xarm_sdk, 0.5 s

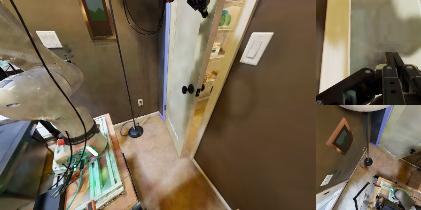R -7 -640 1283, -11 -71 -70, 99 -17 2, 0. Camera -419 -138 1221, 69 -41 -59, -52 -85 -1
arm.set_servo_cartesian([-7.4, -639.5, 1282.9, 178.7, 45.6, 79.3])
arm.set_gripper_position(0)

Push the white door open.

arm.set_servo_cartesian([-27.2, -734.3, 1283.6, 180.1, 44.6, 84.8])
arm.set_gripper_position(4)
